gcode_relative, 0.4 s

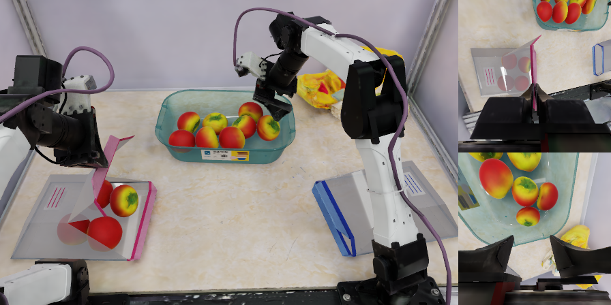R 488 -144 132, 28 32 -91, 95 -22 21, 86. L 209 246 222, 59 -27 -76, -14 -96 24, 4. Camera -332 30 750, 72 -4 -69, -6 -100 0

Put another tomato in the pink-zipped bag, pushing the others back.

T1 G91 G1 X-0.1 Y-0.2 Z-0.8 A-0.1 B0.3 C-0.2 S86.5
T2 G91 G1 X0.0 Y0.0 Z0.0 A0.0 B0.0 C0.0 S0.0
